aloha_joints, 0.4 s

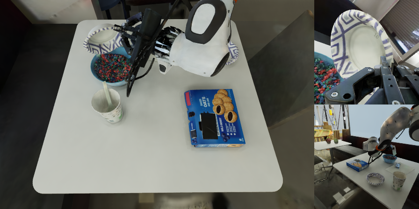R joints 16 73 -39 -66 -30 84 -94, 543 -311 186, -64 -75 -14, -64 43 63, 7. Camera 1027 -247 580, -45 5 -89, 13 99 0
[0.284, 1.267, -0.678, -1.155, -0.516, 1.468, -1.642, 0.08]

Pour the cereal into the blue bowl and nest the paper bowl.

[0.282, 1.271, -0.677, -1.148, -0.518, 1.466, -1.637, 0.08]
